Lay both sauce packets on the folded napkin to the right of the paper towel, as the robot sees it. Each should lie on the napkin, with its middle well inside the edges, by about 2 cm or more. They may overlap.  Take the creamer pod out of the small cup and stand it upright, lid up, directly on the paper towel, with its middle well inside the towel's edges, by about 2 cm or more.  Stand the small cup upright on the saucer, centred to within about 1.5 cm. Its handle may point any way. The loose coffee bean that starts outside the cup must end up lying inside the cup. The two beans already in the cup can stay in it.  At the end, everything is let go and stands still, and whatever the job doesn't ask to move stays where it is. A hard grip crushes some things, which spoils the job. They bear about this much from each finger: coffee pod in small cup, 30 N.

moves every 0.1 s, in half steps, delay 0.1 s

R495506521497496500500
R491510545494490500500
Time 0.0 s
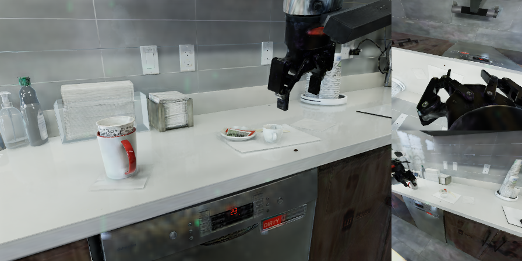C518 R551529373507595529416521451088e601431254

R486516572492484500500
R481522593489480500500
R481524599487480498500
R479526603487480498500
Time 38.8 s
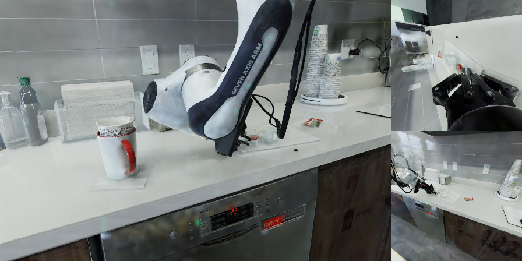C518 R537565422569550552460586470012e557453326

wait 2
R496496496
R490492493
R483484486
R478476480
R478460477489494505500
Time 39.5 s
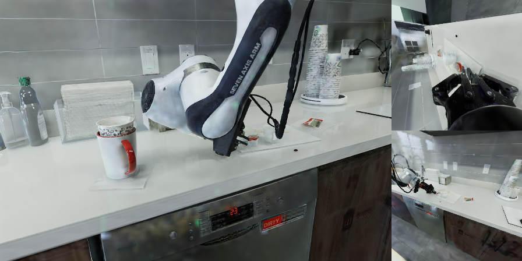C518 R535564422569551552460586470012e557453325

R481446474479486512500
R492434474467480518524
R505428473460476525524
R537440472458472526521
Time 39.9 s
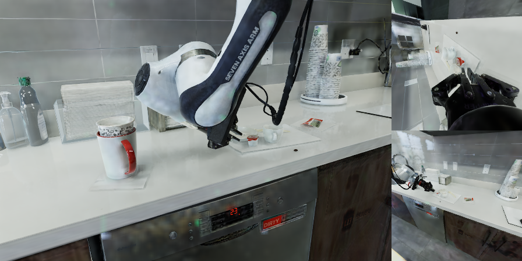C518 R529559421562558552457581460019e560449323

R561458469457470527512
R581476466456470526500
R588488462457470525500
R588492462458470526500
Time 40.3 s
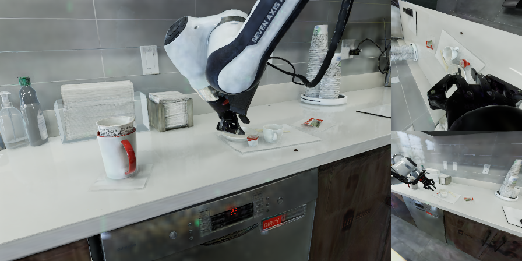C518 R535554421547576545454565439035e571440317

R586492462460470527500
R583490465460470527500
R583488468463468528500
R580488471463468528500
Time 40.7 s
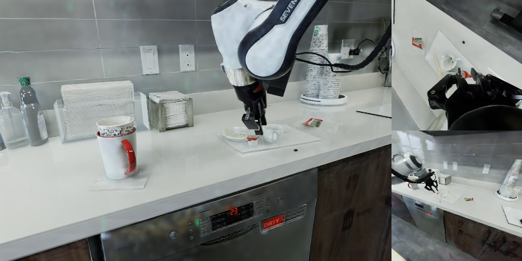C518 R547555419531590532457543421035e580435312

R578488472464468526500
R556486477477476519500
R548486481480478519500
R541488480481480518500
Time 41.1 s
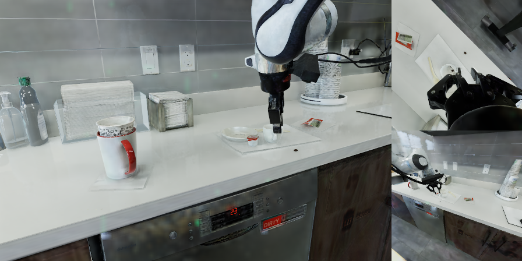C518 R558555417517597518464523410035e585433309

R543490478480480519500
R537488481484486512500
R534486484487488510500
R526484486487488510500
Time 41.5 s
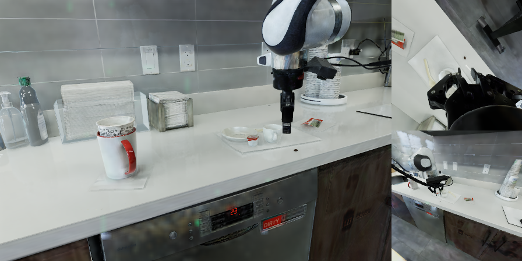C518 R563556416508599510470512405035e587433310

R524482488488490511500
R524482491490490510500
R526484492490490510500
R523484492490492510500
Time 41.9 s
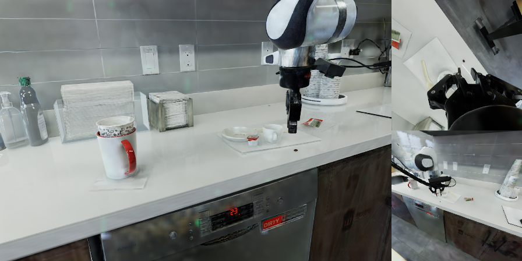C518 R566555415504600505474506404035e588433310

R521486493490492510500
R516486496493494507500
R510488499494496506500
R504490499497498506500
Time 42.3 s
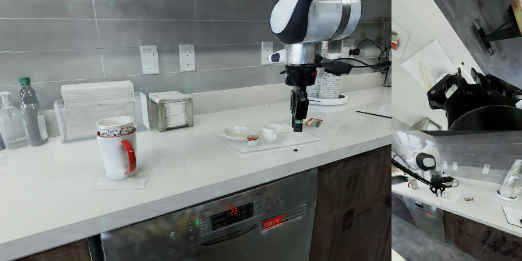C518 R569555414502600501477501403035e589433310

R501492499
R503494500
R503494500
R504494502
